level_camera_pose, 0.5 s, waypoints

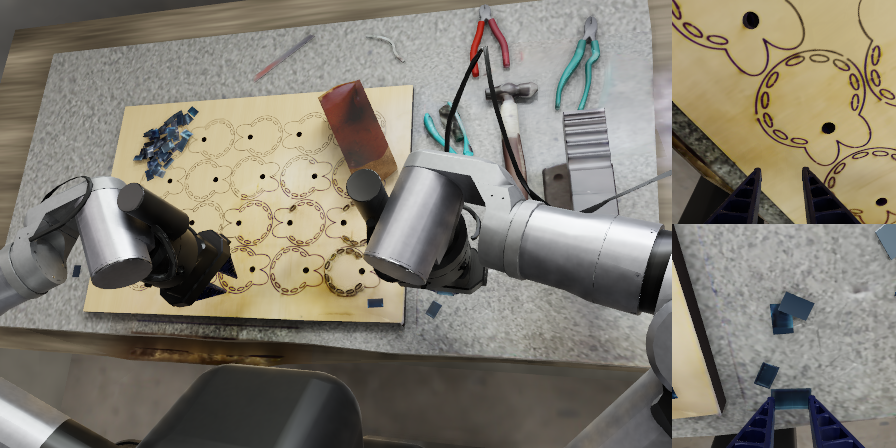R -64 797 150, 0 100 0, 99 0 -16, 23. L -410 797 178, 0 100 0, 63 0 78, 27. Camera 870, -26 92 30, 96 27 0
R484699288500600500599500484023 L398699295500600500563500578027

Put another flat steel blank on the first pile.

R471699297500600500579500438000 L351700302500600500593500538028
